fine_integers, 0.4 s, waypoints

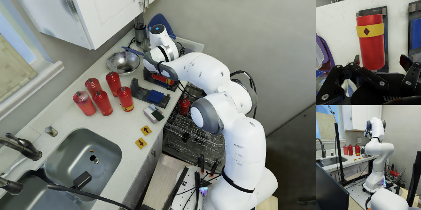R 573 -511 157, 4 -27 -96, 15 95 -27, 88. Camera 249 197 878, 25 -50 -83, -89 -45 0
57289,-51060,15742,2265,30460,-4226,8800

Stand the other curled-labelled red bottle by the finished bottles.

56822,-53406,13817,589,31427,-2978,8800
